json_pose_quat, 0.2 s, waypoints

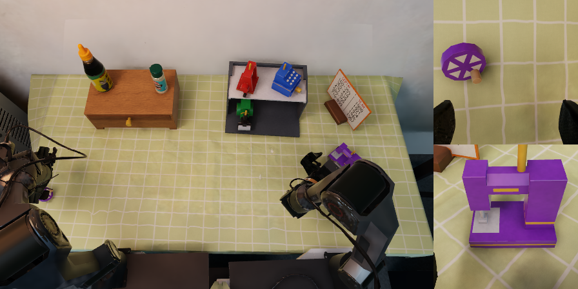R 277 -311 40, 57 -65 -50, -76 -65 -2, 98. L 219 505 98, 18 32 -93, 98 -5 17, 68. Camera -13 19 861, 40 2 -91, 2 -100 -1
{"right": {"position": [0.277, -0.311, 0.040], "rotation": [0.198, 0.786, -0.366, 0.458], "gripper": 0.098}, "left": {"position": [0.219, 0.505, 0.098], "rotation": [0.052, -0.702, -0.688, -0.177], "gripper": 0.068}}

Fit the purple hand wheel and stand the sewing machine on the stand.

{"right": {"position": [0.277, -0.310, 0.040], "rotation": [0.198, 0.785, -0.366, 0.458], "gripper": 0.099}, "left": {"position": [0.195, 0.517, 0.089], "rotation": [0.073, -0.678, -0.715, -0.153]}}
